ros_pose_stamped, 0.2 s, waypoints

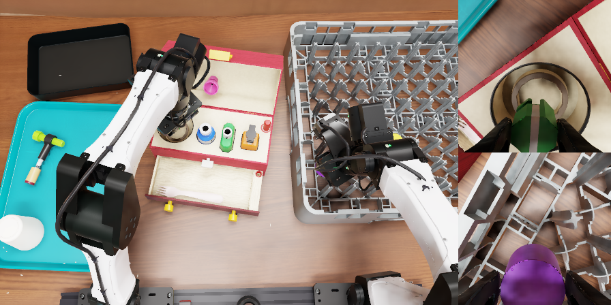R 288 -195 103, 29 17 -94, 49 -87 -1, 43. L 382 148 124, 9 13 -99, 70 -72 -3, 30. Camera 32 36 907, 33 -1 -94, -2 -100 1
right_pose: {position: {x: 0.2877, y: -0.1951, z: 0.1028}, orientation: {x: -0.953, y: -0.250, z: -0.164, w: 0.047}}
right_gripper: {position: 0.0426}
left_pose: {position: {x: 0.3820, y: 0.1475, z: 0.1241}, orientation: {x: -0.924, y: -0.374, z: -0.067, w: 0.046}}
left_gripper: {position: 0.0298}

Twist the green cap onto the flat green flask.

right_pose: {position: {x: 0.2875, y: -0.1949, z: 0.1030}, orientation: {x: -0.953, y: -0.251, z: -0.163, w: 0.047}}
right_gripper: {position: 0.0378}
left_pose: {position: {x: 0.3823, y: 0.1164, z: 0.1917}, orientation: {x: -0.955, y: -0.283, z: -0.092, w: 0.010}}
left_gripper: {position: 0.0247}
